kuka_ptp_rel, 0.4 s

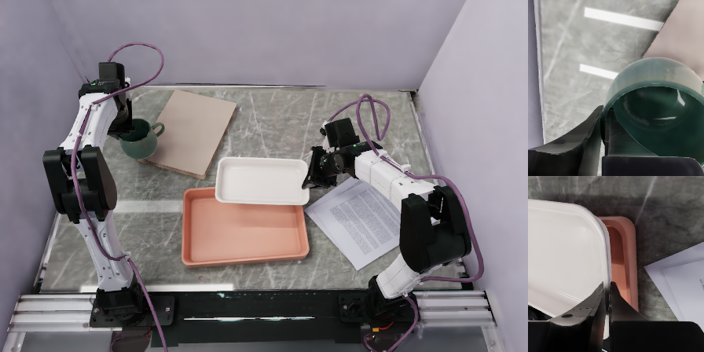R joints 17 92 61 -31 -17 28, 316 -138 105, 35 41 -84, -2 -90 -44, 6. L joints 5 118 105 -51 -14 1, 464 389 138, 40 28 -87, 18 -96 -23, 6. Camera -190 6 966, 52 -3 -85, -2 -100 2

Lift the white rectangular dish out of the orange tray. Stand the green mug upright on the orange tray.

R: PTP_REL {A1 -7.62, A2 5.77, A3 6.72, A4 -4.58, A5 -4.21, A6 -9.31}
R: GRIP(0.0)
L: PTP_REL {A1 -5.12, A2 -6.87, A3 -9.77, A4 2.21, A5 -0.83, A6 -1.55}
L: GRIP(0.0)
